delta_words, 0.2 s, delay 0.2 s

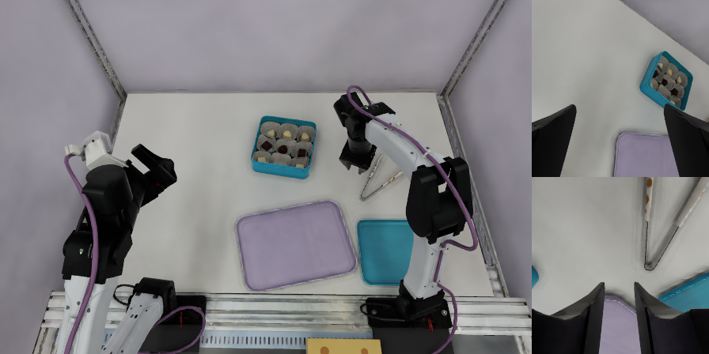R 226 863 529, 24 94 24, 86 -8 -51, 29. L -265 653 396, -8 37 92, 85 -46 26, 86. Camera 965, -3 86 50, 100 3 0

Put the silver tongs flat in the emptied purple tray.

R right 47 down 6 near 16 tipaway 4 cw 8 tipleft 3 close 1 L right 0
